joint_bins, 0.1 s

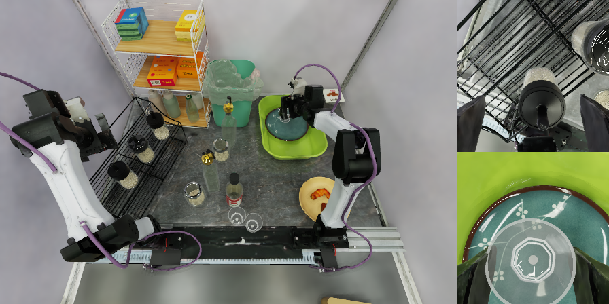R joints 2 115 81 -2 -15 -11, 540 -235 114, 78 32 -55, 36 -93 -2, 63. L joints 29 73 101 -85 1 2, 209 418 319, 49 24 -84, 44 -90 0, 82. Camera -114 17 859, 50 2 -86, 0 -100 -2

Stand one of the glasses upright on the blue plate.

127 133 129 132 132 131 64 128 128 128 128 128 128 255
